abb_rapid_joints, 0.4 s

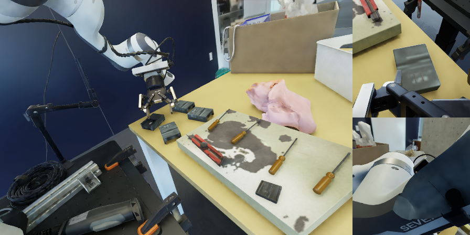R joints 33 57 -4 -75 -18 86 -22, 504 185 72, -40 -65 -64, -85 52 0, 87. Camera 294 -361 377, 39 78 -49, 81 -55 -22
MoveAbsJ [32.9,57.0,-3.7,-75.3,-18.0,86.4,-22.1], vmax, fine, tool0;
g_MoveTo 86.8;

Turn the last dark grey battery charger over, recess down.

MoveAbsJ [29.1,62.8,-1.8,-62.7,-4.0,83.0,-7.5], vmax, fine, tool0;
g_MoveTo 87.0;
